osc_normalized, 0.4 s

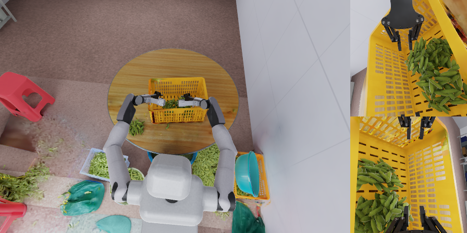R 711 -15 198, 55 61 -57, 70 4 71, 18. L 704 145 201, 60 -54 -59, -69 3 -72, 18. Camera -107 -1 1309, 51 2 -86, 9 -100 2

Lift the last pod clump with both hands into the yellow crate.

[-0.078, 0.040, 0.125, 0.000, 0.000, 0.000, 0.50, -0.074, 0.037, 0.124, 0.000, 0.000, 0.000, 0.50]
